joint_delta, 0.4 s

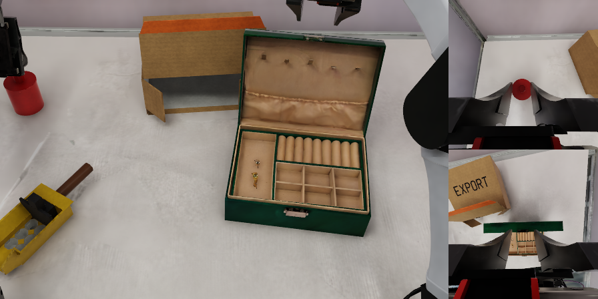R joints 24 118 136 -74 18 25, 443 -151 266, 61 -7 -79, -12 -99 0, 53. L joints 12 106 63 18 15 7, 510 396 120, 92 -2 -40, -3 -100 0, 39. Camera -246 -5 699, 67 0 -74, 1 -100 1

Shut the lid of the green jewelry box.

R507471430575515513501 L500500500500500500501
